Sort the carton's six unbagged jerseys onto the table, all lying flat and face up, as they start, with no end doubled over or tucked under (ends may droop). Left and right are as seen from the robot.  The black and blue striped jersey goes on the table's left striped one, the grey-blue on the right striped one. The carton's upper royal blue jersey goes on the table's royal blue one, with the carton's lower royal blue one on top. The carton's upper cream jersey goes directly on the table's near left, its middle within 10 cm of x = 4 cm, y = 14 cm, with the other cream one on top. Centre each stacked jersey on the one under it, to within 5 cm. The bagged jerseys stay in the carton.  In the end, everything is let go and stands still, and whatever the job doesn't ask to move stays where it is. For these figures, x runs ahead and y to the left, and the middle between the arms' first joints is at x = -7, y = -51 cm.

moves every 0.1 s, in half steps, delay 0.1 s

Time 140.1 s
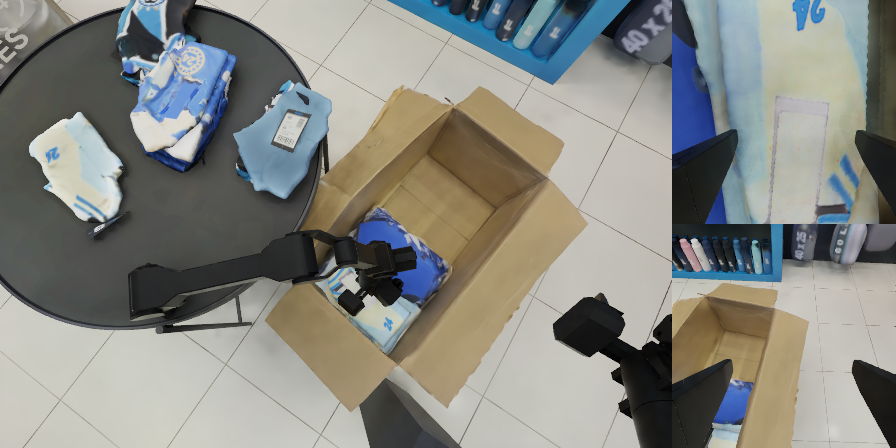C575 R597622254541565563585498447086 L525763269500594467431476431079

L498508502500500500489
L498510500500500500510
L498508500
L500506500
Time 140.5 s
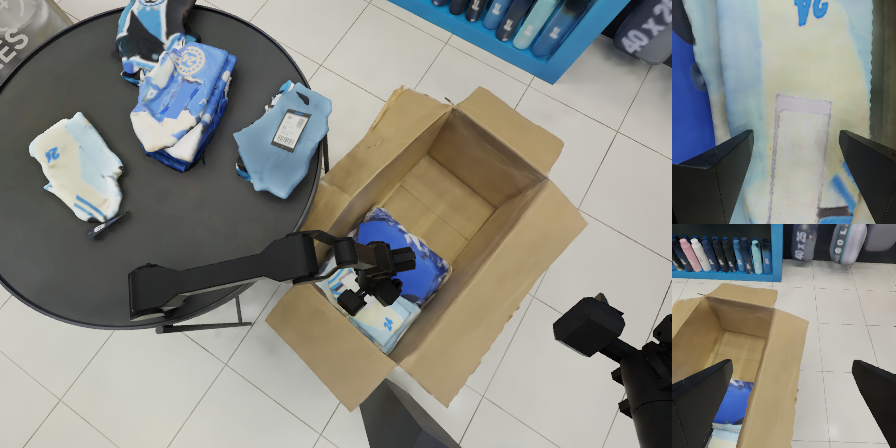C575 R597622254541565563585498447086 L524764269500594467431476431061

L500508500
L500508500
L500508500
L500510500
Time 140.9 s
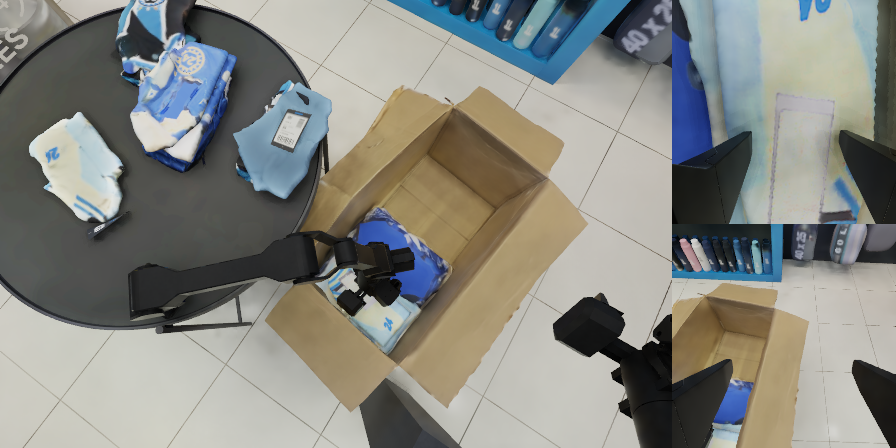C575 R597622254541565563585498447086 L524766269500594467431476431061

L502510502
L500510500
L500508500
L500500500
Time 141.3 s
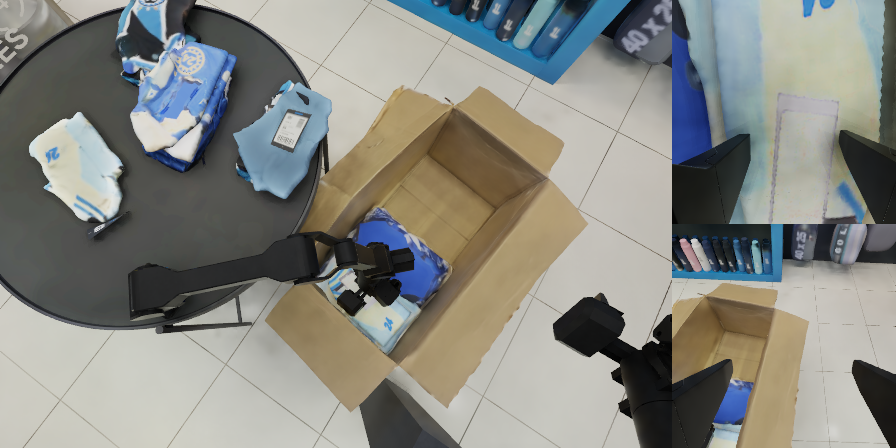C575 R597622254541565563585498447086 L524767269500594467431476431061

L500500500
hold
hold
hold
